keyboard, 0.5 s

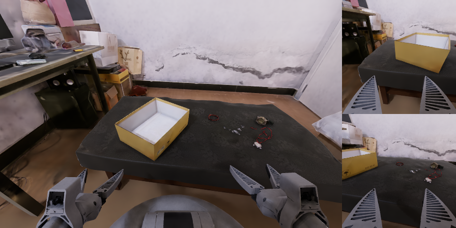R 283 446 287, -1 38 92, 100 -3 2, 119. L -242 464 281, -1 41 91, 100 2 0, 119. Base. Camera 538, 0 58 81, 100 0 0

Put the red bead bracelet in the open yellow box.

L> x1 B 21 -13 2.1
